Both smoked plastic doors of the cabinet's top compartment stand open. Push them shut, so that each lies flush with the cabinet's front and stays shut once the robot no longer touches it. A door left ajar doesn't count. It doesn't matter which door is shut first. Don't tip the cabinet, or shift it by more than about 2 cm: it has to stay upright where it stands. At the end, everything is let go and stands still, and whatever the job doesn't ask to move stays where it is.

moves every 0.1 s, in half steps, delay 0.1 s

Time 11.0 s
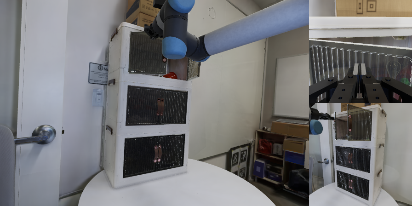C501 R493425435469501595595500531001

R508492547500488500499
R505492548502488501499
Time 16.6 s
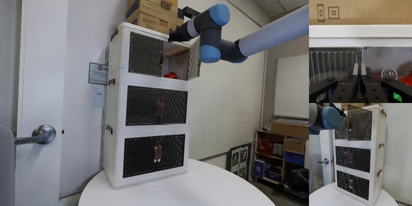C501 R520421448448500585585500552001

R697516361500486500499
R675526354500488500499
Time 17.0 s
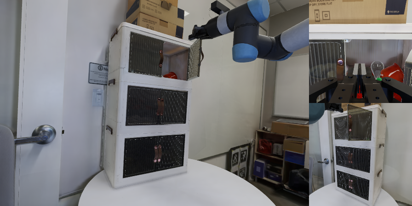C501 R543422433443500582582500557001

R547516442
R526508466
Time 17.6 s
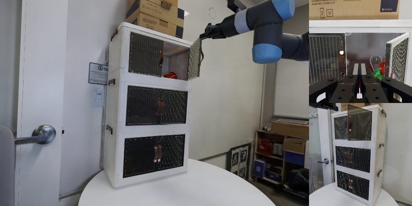C501 R549424427442500582582500558001

R500500496
hold
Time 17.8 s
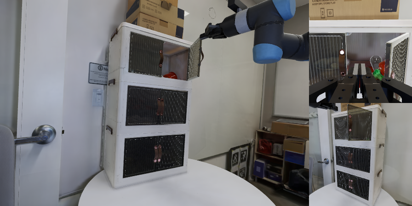C501 R549424426442500582582500558001

hold
hold
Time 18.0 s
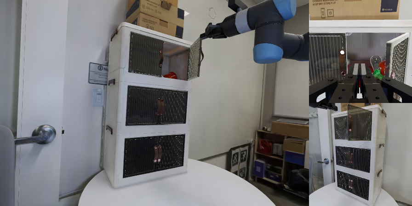C501 R549424426442500582582500558001

hold
R508500510500496500499
R517500518500494500499
R517500518500494500499
R525498525500492500499
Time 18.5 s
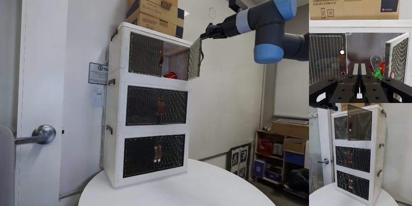C501 R550424427441500581581500559001

R528498527500492500499
R533498530500490500499
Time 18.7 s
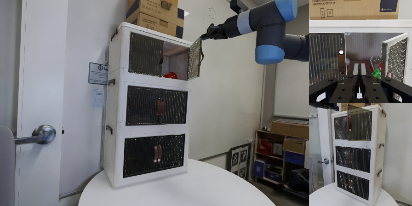C501 R551424428440500580580500560001

R534498533500490500499
R536500534500490500499
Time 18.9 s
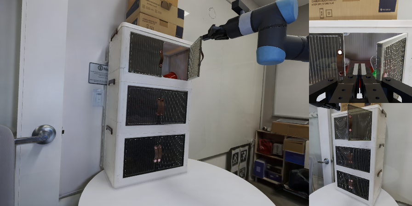C501 R553424429438500579579500562001

R536500537500490500499
R535500538500490500499
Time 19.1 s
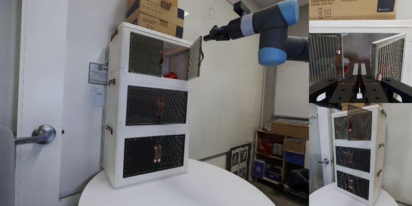C501 R555424431437500577577500563001

R533500542500490500499
R531498541500492500499
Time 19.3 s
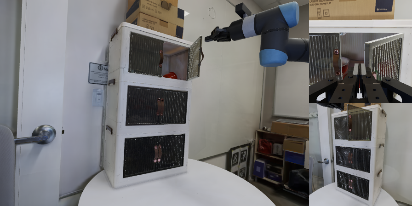C501 R557424433435500576576500565001

R524498545500494500499
R517498548
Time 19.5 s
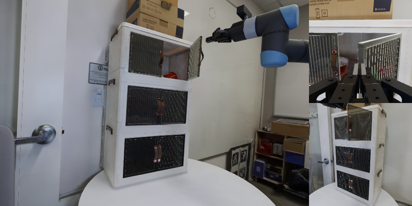C501 R559424436434500575575500566001

R512500550
R500500549
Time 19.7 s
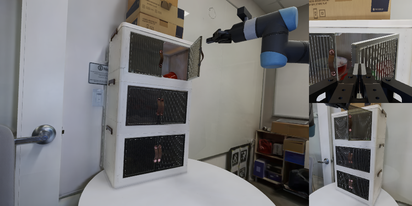C501 R560424438433500574574500567001

R493500550
R485500547
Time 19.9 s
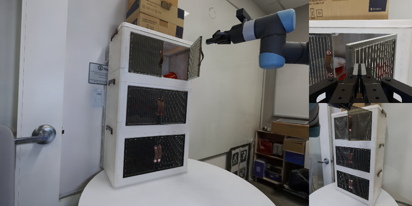C501 R560424441433500574574500567001

R477500545
R472500541
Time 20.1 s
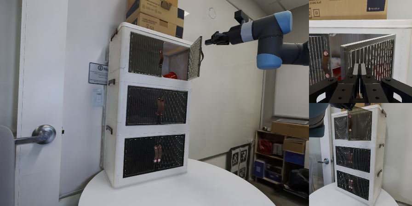C501 R559424444433500574574500567001

R469500539
R465500537
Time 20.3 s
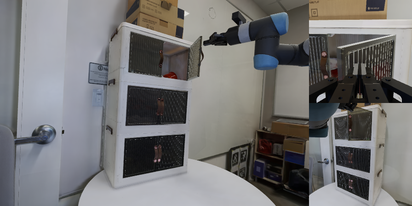C501 R558424446433500574574500567001

R462500535500502500499
R458500533
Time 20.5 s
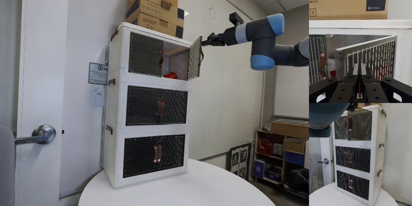C501 R556424448433500574574500567001

R458502530500504500499
R454502528500506500499
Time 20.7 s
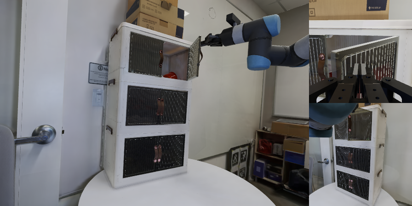C501 R553424450434500575575500566001

R455502526500506500499
R454502525500506500499
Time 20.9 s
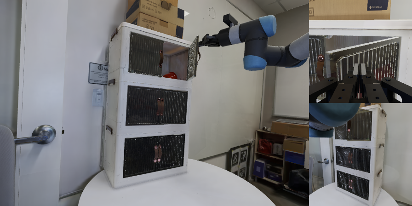C501 R551424451435500576576500565001

R454500525500508500499
R455502526500508500499
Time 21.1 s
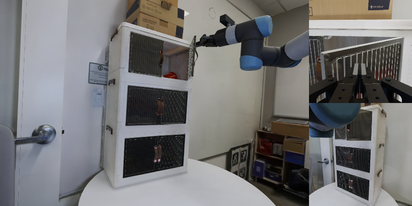C501 R548424452436500577577500564001

R454502528500508500499
R456502529500508500499
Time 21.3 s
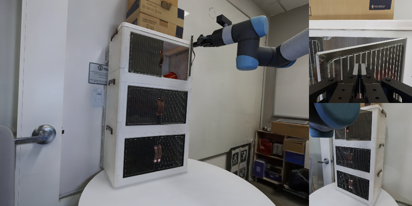C501 R546424454437500578578500563001

R456502529500508500499
R457502532500508500499
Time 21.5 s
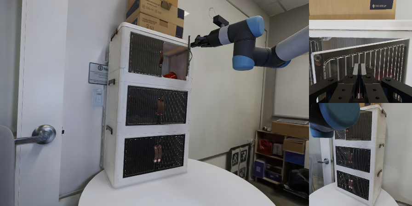C501 R543424455438500579579500562001

R457502532500508500499
R457502532498508499499
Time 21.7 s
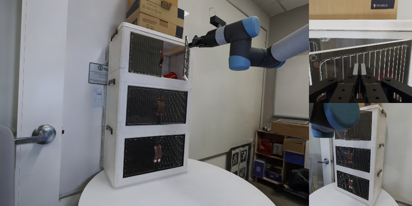C501 R541424457440500580580500560001

R458502533498508499499
R459502536498508499499
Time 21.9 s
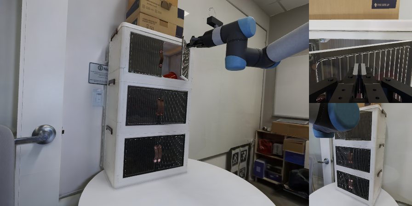C501 R539424459441500581581500559001

R459502536500508500499
R462502535499508502499
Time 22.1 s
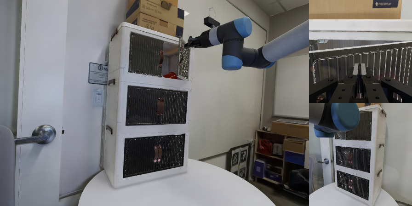C501 R536424461443500582582499557001

R465502534499508502499
R466504533499508502499
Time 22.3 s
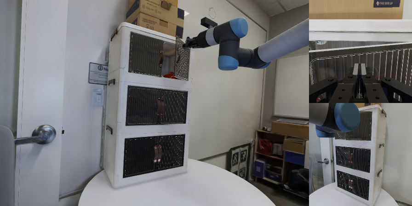C501 R534424463444500583583500556001

R469504530500508500499
R473504528500508500499
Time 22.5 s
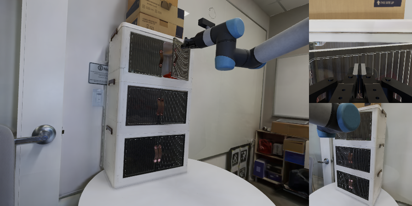C501 R533424464445500584584500555001

R474504526498506499499
R478504524
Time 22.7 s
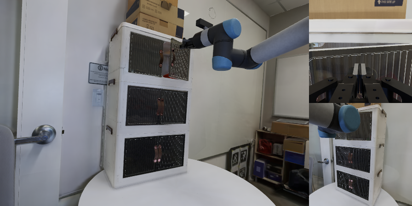C501 R531424466447499585585500553001

R479502522498504499499
R480502521
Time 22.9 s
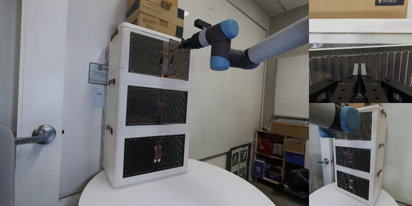C501 R530424467448500585585500552001

R483502520500504500499
R485504517
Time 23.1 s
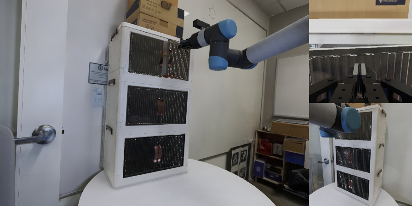C501 R529424468448500586586500552001

R486504515
R486504515500504500499
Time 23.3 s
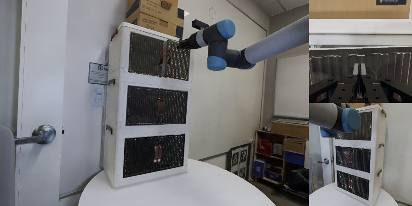C501 R529424469449500586586500551001

R487504513
R487504513
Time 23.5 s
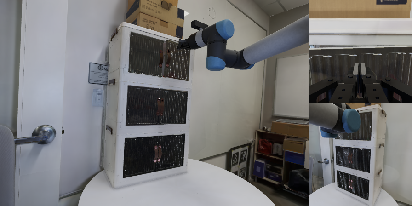C501 R528424470450500586586500550001

R490504513
R490504513
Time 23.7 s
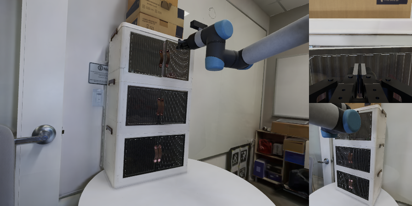C501 R528424470450500587587500550001

R491504511498502499499
R491504511
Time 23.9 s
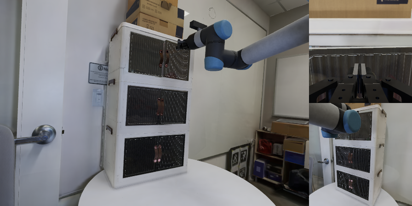C501 R527424471450500587587500550001

R489502510
R489502510499502502499
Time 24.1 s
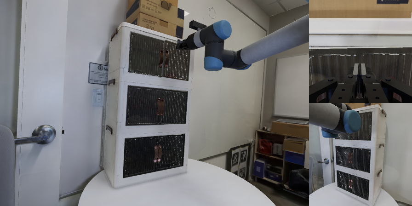C501 R527424471451500587587499549001

R489504510
R489504510
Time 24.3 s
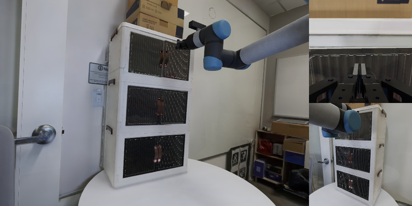C501 R527424472451500587587500549001

R491504511500502500499
R491504511
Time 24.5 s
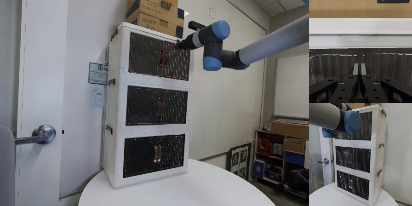C501 R526424472451500587587500549001

R492502509
R492502509
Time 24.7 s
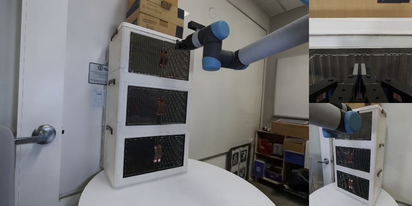C501 R526424472452500588588500548001

R491504506
R492504505
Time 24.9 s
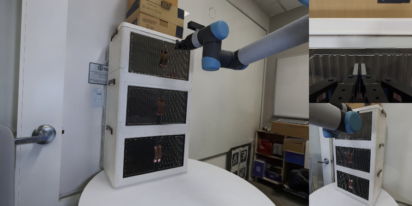C501 R526424473452500588588500548001

R495504504
R495504504
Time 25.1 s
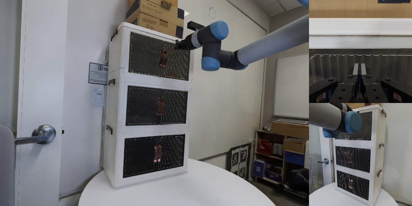C501 R526424473452500588588500548001

R496504502
R496502502
